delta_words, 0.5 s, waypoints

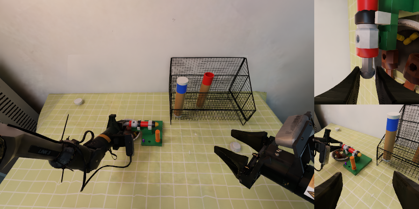R 171 310 159, -59 36 72, 79 4 62, 69. L -158 472 331, 19 48 85, -2 87 -49, 20. Camera 548, -2 73 69, 100 2 0

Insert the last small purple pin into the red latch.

R right 0 open 1 L up 16 near 25 tipnear 2 ccw 1 tipright 3 open 12
